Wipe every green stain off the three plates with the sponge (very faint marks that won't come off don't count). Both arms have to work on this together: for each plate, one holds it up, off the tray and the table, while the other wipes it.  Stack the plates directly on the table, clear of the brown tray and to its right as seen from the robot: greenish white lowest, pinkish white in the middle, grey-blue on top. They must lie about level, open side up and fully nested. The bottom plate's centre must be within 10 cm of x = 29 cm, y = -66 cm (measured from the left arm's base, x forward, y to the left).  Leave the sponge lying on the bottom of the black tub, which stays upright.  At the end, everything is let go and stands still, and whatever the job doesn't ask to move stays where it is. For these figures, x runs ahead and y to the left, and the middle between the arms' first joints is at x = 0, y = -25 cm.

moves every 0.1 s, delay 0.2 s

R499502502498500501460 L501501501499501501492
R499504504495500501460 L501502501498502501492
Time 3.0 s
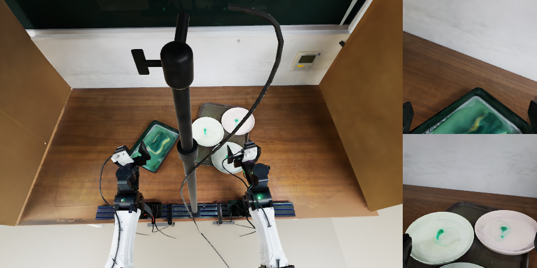C559 R543698363474503597597497526096 L426701361483507598593468518097

R498508508490501503460 L503505503497505503500
R496506512486502504473 L505506505496507504500
R495502515484503506485 L508509507493511506500
R496495518484504507500 L510511508492514507500
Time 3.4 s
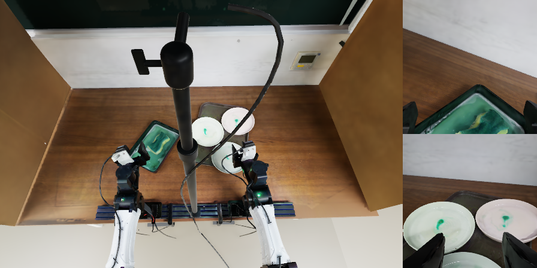C559 R542706365474517595596501526032 L426703361485510598594470517089

R497493520484505508500 L512510509492517508500
R495494521483505509500 L514507510493519509500
R494496522483504509500 L516506510493520509500
R493497522483504509500 L516502510494520509500
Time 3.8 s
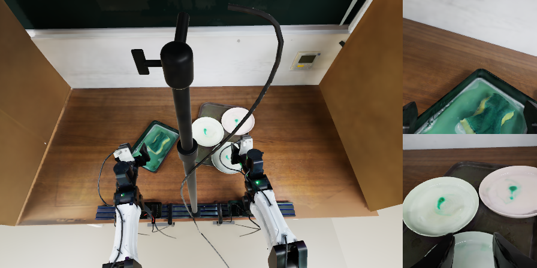C559 R541711370476539589597512521030 L427710364495523597597477510089

R492498523483504509500 L515497511495519510500
R492497524483504509500 L513494512496519510500
R491497524483504510500 L512494512497518510500
R490496525483503510500 L510494513498518510500
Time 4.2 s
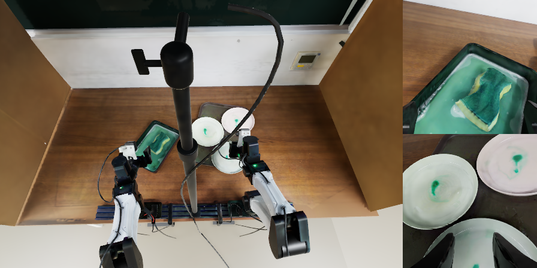C559 R540717374477559578597521513030 L430717365508535593598482498089

R491497526483504510500 L509494514498518510500
R491498527483504510500 L508494515498518511500
R490499527483503510500 L508495515498518511500
R490499528483503510500 L508498514497518510500
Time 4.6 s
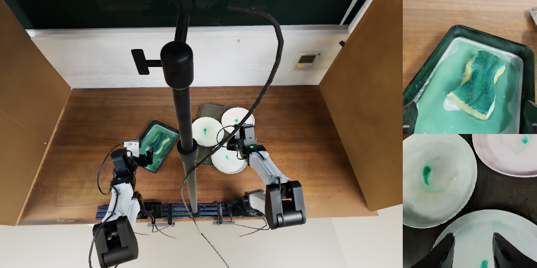C559 R538723379475578558595530501030 L434722367522548585598489481089

R490500528483503510500 L508499514496518510500
R489501528483504510500 L509499515496518510500
R490501527484504509500 L508498515498517509500
R490500526486503509500 L509496515499516508500
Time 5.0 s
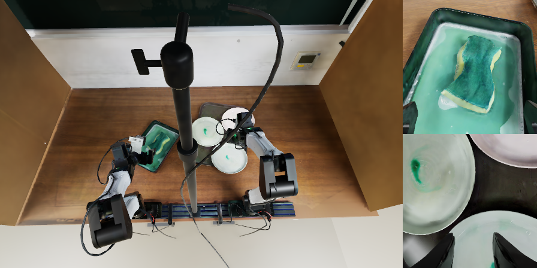C559 R536728384471588537593535488030 L435726370529560575595493468089

R492498524489503508500 L508495513500514506500
R493497521492503507500 L507493512502511505500
R494496519494502506500 L506492511502509504500
R494496518495502506500 L506493509502508503500
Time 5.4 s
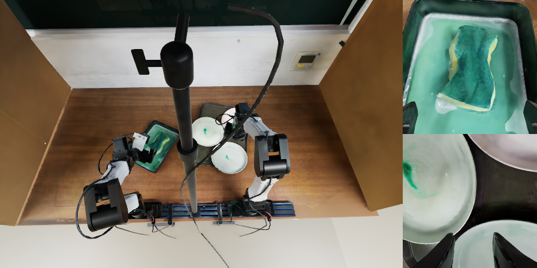C559 R535731388467592523591537480030 L436729371534565568591497458089

R495497518495502505500 L505493510502507503500
R496497515496502505500 L505492510502506502500
R496497515497502504500 L504491510502506502500
R496497515497502504500 L503491510502505502500
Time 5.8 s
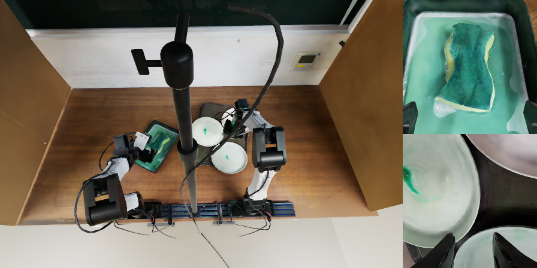C559 R534732390464593513589538475030 L437730372536568564588498453089

R496495514499502504500 L503491509503505501500
R497495512500501503500 L503491508503504501500
R498494510501501503500 L503491508503503500500
R499494511502501502500 L503490508504503500500
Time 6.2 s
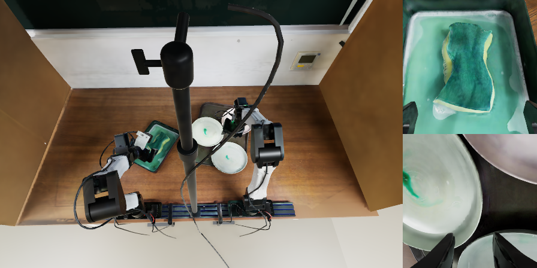C559 R533733391463592510588538472030 L437730372536569562587499451089

R499494510502501502500 L503489508504502500500
R499494510502501502500 L503491507503502500500
R499496508 L503493505
R499498505 L502496503
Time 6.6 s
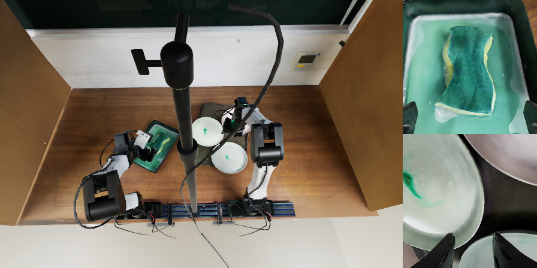C559 R533732393462592511588539472030 L438729374537568563586500449089

R499499502
hold
hold
hold
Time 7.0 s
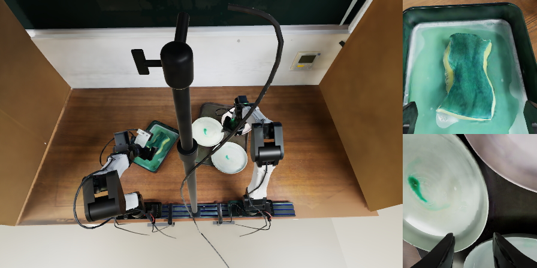C559 R533732394461592511587540472030 L438728374538568563586500449089

hold
R500504500 L501504503
R500507500 L503507507
R499515501 L507517515
R499522499 L509524520
R500521495 L505522514497497500500
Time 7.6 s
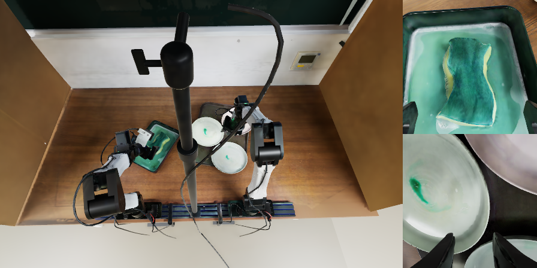C559 R533732395461591513587541473030 L440729377539566564584502446089

R499523490497500500500 L501521512496496500500
R499524491 L500518513498496500500
R499524490497500500500 L500519513498496501500
R499523488496500499500 L500517509497496501500
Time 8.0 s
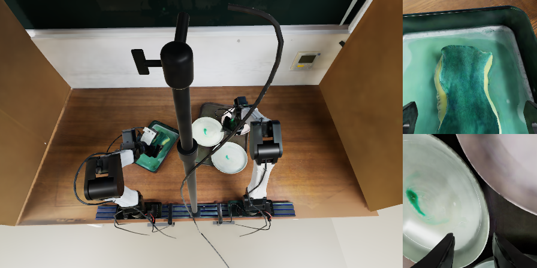C559 R532737397461591515587542473030 L443736383541566563584501445089

R499519488496500499500 L498514507498496501500
R499517489497499499500 L497512506498496501500
R499516489497499499500 L497512505498496501500
R499516489497499499500 L497512504498496501500
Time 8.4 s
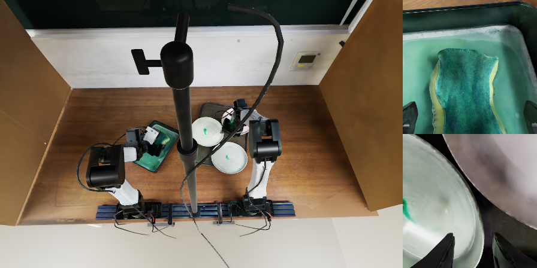C559 R532740397461591515587542473030 L445740385541566563584500445089

R499515489497500499500 L497511504498496501500
R499514489497500499500 L497510503498496501500
R500514488496499499500 L497510503499496501500
R500513489496499499500 L496508502499496501500
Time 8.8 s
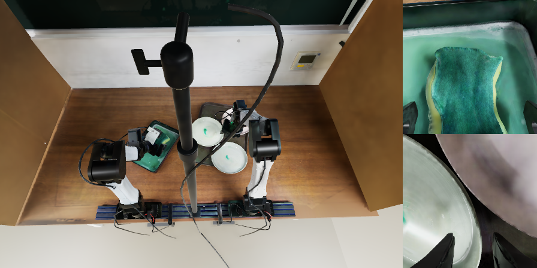C559 R532742397461591515587542473030 L445742386541567562584500445089

R500512489497499499500 L495507500498496501500
R499510490 L495506499498497501500
R499509490 L495505499498497501500
R499509489 L495505499498497501500
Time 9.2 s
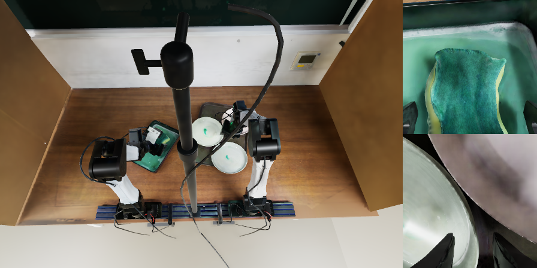C559 R532743397461591514587541472030 L445743387540566563584501446089

R500509489 L495505499498497501500
R500507491 L496504499498497501500
R499503496 L497503499
R499501498 L498502499
L499501499
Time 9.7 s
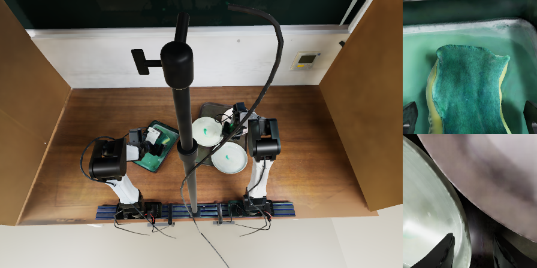C559 R532745395461591512587541471030 L445744387538567563585501447089

hold
hold
hold
R500500500500500500470 L500501499500500500460
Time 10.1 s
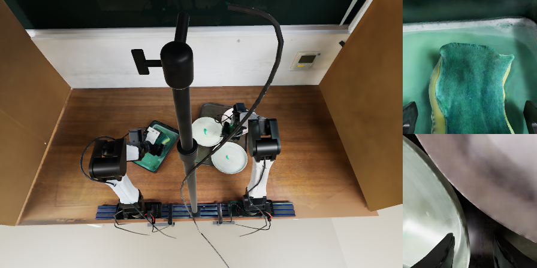C559 R532745395461591512587541471030 L444744387538568563586501448089

R500500500500500500470 L500501499500500500460
R501500500500500500491 L500501499500500500460
R503500500 L500501499500500500460
R502500500 L500501499500500500460
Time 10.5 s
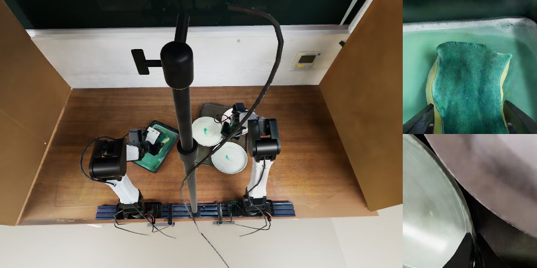C559 R532745395460591512587542472003 L444744387538568563586501448055

R502500500 L500501499500500500460
R502500500
hold
R500498501 L500494499
R498495502 L500488499
R496486506 L500471500
R493478508 L500454502
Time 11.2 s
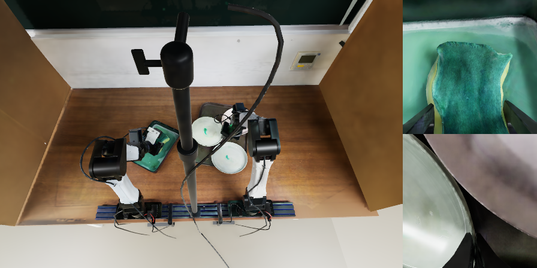C559 R532745395460591512587541472003 L444744386538569562586500448055

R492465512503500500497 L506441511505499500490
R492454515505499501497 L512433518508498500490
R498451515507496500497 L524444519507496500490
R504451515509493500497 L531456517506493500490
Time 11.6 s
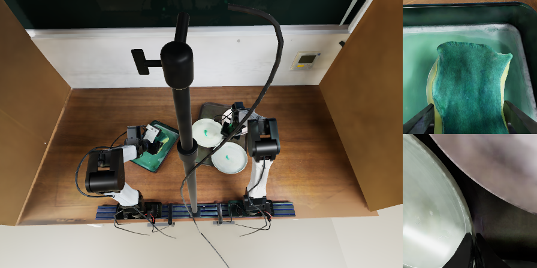C559 R532743392463593505588536469003 L446735384538571559586497448055

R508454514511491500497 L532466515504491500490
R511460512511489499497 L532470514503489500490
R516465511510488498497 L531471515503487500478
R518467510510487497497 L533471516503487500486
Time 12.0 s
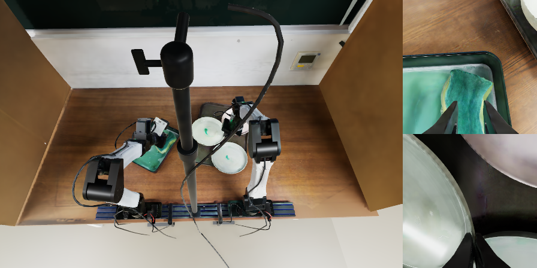C559 R533735391466594501591533475003 L457724387537570562586500449019

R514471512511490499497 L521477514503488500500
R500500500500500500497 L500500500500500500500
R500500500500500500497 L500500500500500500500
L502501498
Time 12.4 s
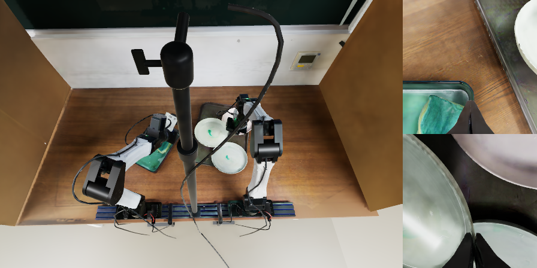C559 R539731390470595498594530484003 L469718390533568565589500455000

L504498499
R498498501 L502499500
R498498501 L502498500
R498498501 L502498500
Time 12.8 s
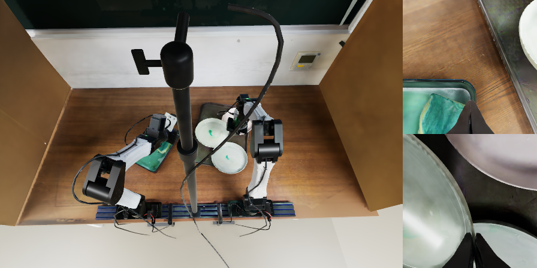C559 R540732390471596498595528484003 L468719390533568565589500455000

R497498501 L498500498500502500540
R497498501 L493502495500502500540
R497498501 L481506489501505500540
R498498501 L471510482501507500540
R498498501 L464509478502509500539
L468505479503511500519
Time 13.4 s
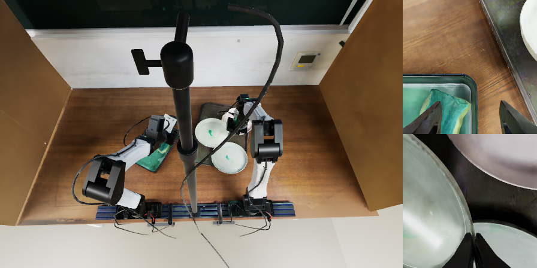C559 R539732390470595498594529484003 L465721388533569564589500454059

L474504480504512500505
L485502485503511500500
L489502485502510499500
L489501486502509499500
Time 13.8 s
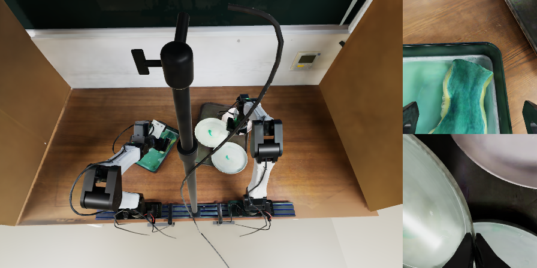C559 R539731390469595498594530484003 L453724383536569563587500450088

L487502486502508499500
L490502488502507499500
L493501489502507499500
L494501489502506499500
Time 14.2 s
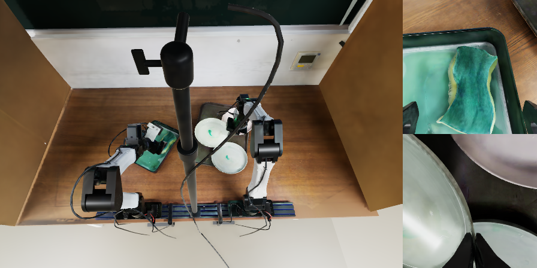C559 R539731390469595498594530484003 L448726380540569561584500445088

L494500490502505499500
L494500490502505499500
L494500490501504499500
L496500491501504499500
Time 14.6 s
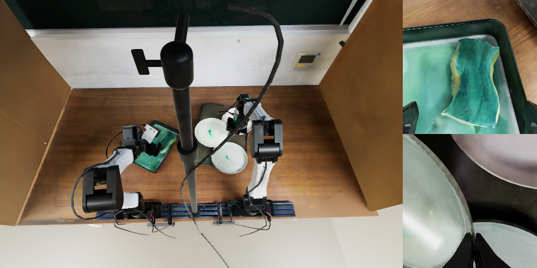C559 R539731390469595498594530484003 L445727379542568560582501442088

L498498493502503499500
L499498494502503499500
L500498494
L500498495
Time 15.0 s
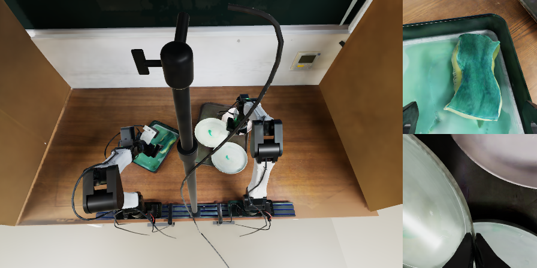C559 R539731390469595498594530484003 L444727378543568559581501441088

L500498495
L500498496
L500499497
hold
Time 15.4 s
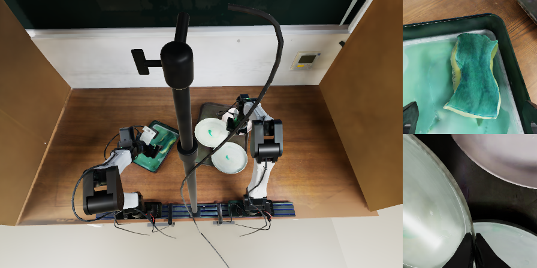C559 R539731390469595498594530484003 L444727377544568559580501440088

hold
hold
hold
hold
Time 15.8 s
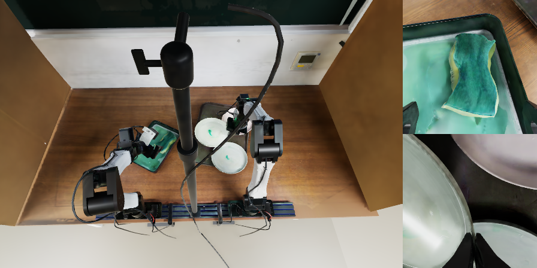C559 R539731390469595498594530484003 L444727376545567559579501439088

L502503503
L503506506
L508515514
L512524520498501500500
L515531521496501500500
L513529521496500500500
L510520521
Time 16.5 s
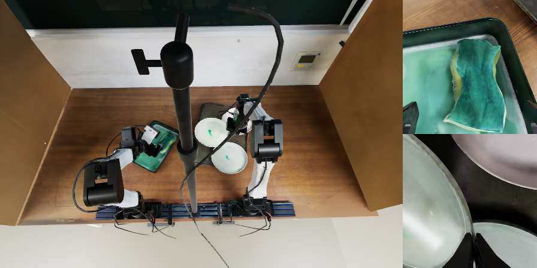C559 R539731390469595498594530484003 L446731380546566560578502438088

L508515521
L506511521
L505510518
L504509516
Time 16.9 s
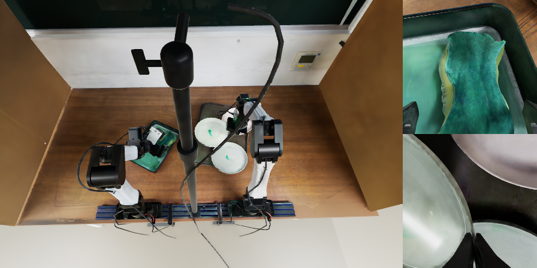C559 R539731390469595498594530484003 L450740384547567557578499437088

L504506515
L503506514
L503506514
L503507513
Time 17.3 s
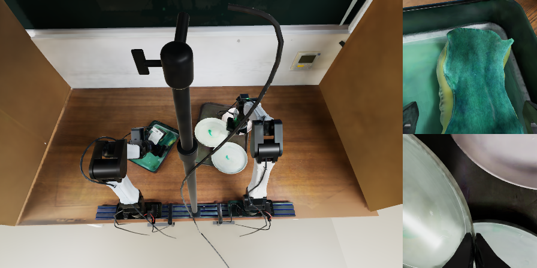C559 R539731390469595498594530484003 L450743385547568557578499437088

L503506512
L503505512
L503503511
L503501511
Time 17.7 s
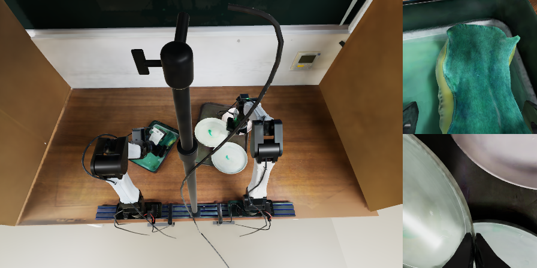C559 R539731390469595498594530484003 L450745386547568557578499437088

L503500511
L503500511
L503500511
L501500508
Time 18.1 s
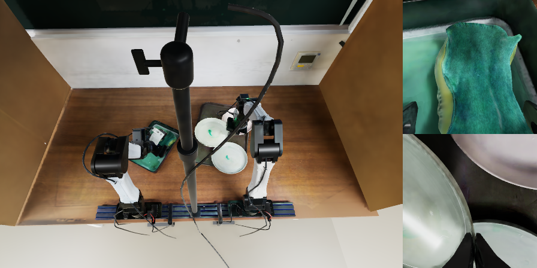C559 R539731390469595498594530484003 L451745386547568557578499437088

L500499505
L500500503
L500500502
hold
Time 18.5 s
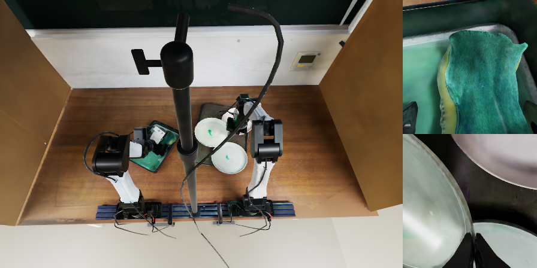C559 R539731390469595498594530484003 L451745388546568558579500438088

hold
hold
R501496501501499500497 L500499500501501500460
R502493503503498500497 L500499501501501500460
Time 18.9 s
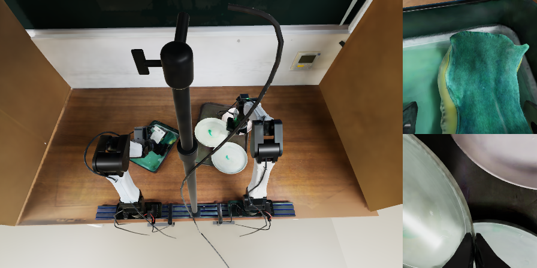C559 R539731390469595498594530484003 L451746388545568558579500438088

R504487506505496501497 L500500500500501500460
R504481507507494501497 L500500500500501500460
R505479508508494501497 L500495500500501500460
R505479507508494501497 L500490499500501500460
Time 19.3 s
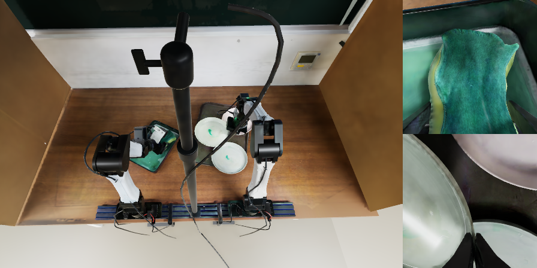C559 R539730391469595499594530485003 L451745389545568558579500438061

R504485505506496501497 L500475499
R502490502504497501497 L500460499
R501493501503498501497 L500463504505501500490
R501494500503498501497 L503458509507499500490
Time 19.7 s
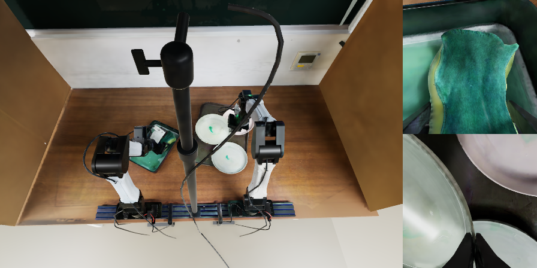C559 R540726393469595502595531490003 L451742386545571554579497438061

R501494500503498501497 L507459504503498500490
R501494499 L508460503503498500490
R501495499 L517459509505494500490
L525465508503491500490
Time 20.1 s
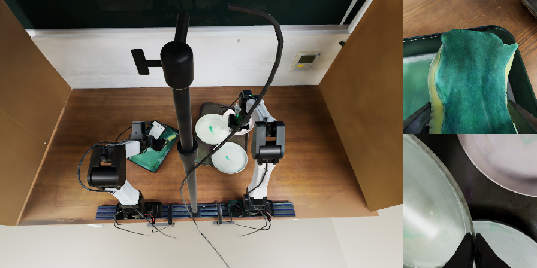C559 R540725393469595504595531492000 L453731388545569556578499438061

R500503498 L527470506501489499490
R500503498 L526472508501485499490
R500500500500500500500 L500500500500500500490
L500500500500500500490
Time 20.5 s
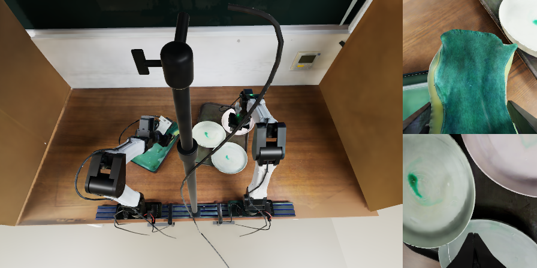C559 R540724394468595505594532493000 L462724389543569559580501441060

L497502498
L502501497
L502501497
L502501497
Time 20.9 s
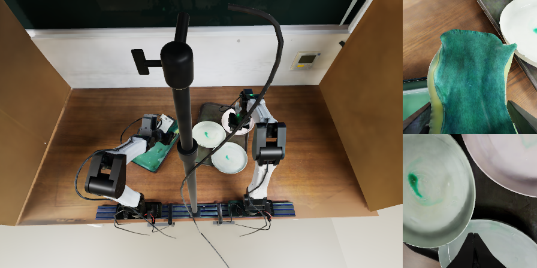C559 R540724394468595505594532494000 L463723390541568560582501442060

R498502499498501500530 L502501497
R497504499496502501530 L502501497
R492510499491505502518 L501501497
R488515500486507503500 L501501497
R487524502485508503500 L500501498
R487532501485508502500 L500501498
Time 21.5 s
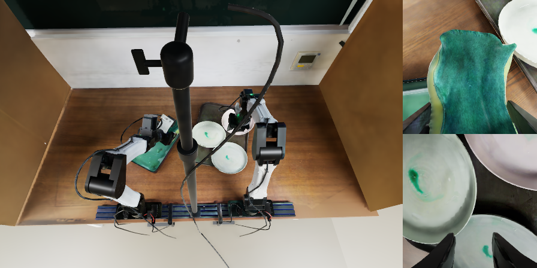C559 R540723392467594502594533491029 L463723390542568560581501442060

R488534499488506501500 L500501498
R489532500492504501500 L500501498
R491529500494503501500 L500501498
R492526498495502500500 L500501498
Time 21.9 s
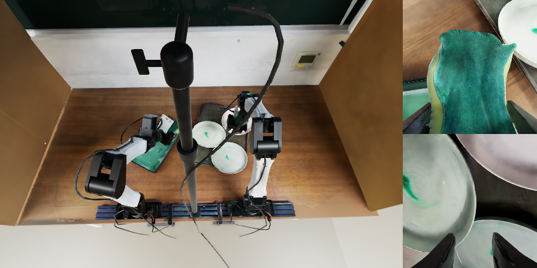C559 R538730393464593493592534480029 L463723390542568560581501442060

R493527494494501500500 L500501498
R493528492493500499500
R494529491493500499500
R494529491493500499500
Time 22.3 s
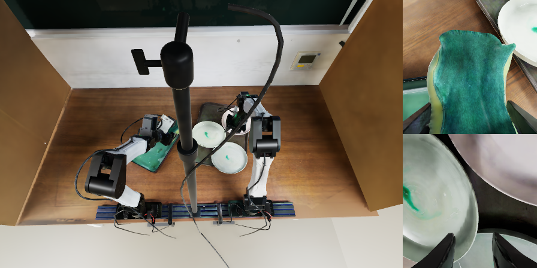C559 R537733394464593495591535479029 L463724390542569559581501442060

R494529491493500499500
R494528491494500499500
R494527491494500499500
R495524490493500499500
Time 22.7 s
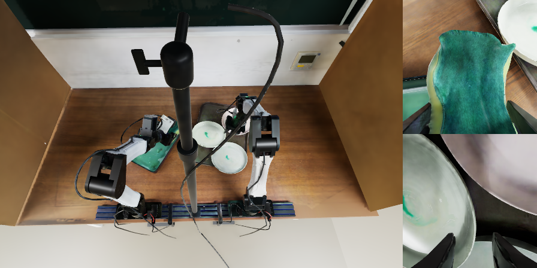C559 R537736395464593495592535479029 L463724390542569559581501442060

R495521491493500499500
R495520491493500499500
R495519491494500499500
R495519491494500499500
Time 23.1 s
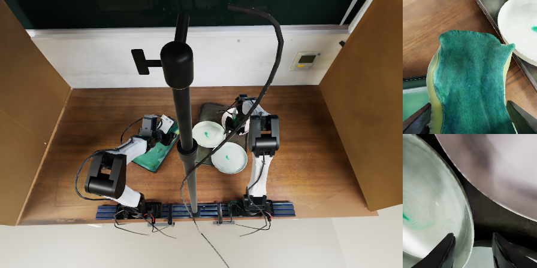C559 R537737394464593494592534479029 L463724390542569560581501442060

R496516493495500500500
R498510496497501500500
R500504499
hold
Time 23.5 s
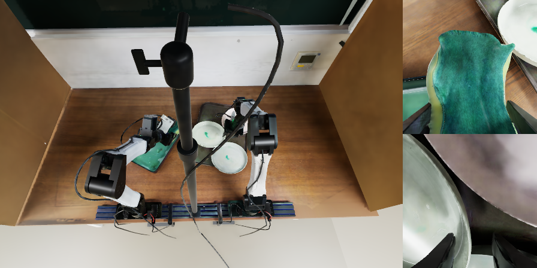C559 R536741392464593490592533478029 L463723390542569560581501442059

hold
hold
R500499500500500500470
R500499500500500500470
